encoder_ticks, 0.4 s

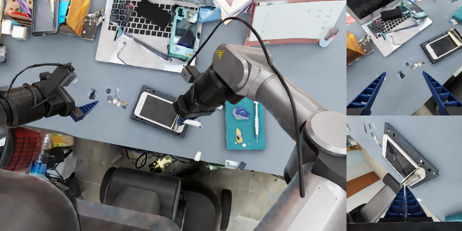R joints -55 -42 74 -68 68 -68 87, 242 -75 58, -47 48 -74, 27 -72 -64, 2. L joints 0 71 -39 -127 -149 -34 -111, 286 213 98, 46 -36 -81, -61 -79 0, 100. Camera 183 -169 863, 9 15 -98, 17 -98 -13
1427,1573,2891,1272,2823,1273,3036,2,2045,2860,1604,605,349,1661,782,100

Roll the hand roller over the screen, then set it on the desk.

1425,1587,2892,1280,2828,1283,3039,0,2045,2860,1604,605,349,1661,782,101
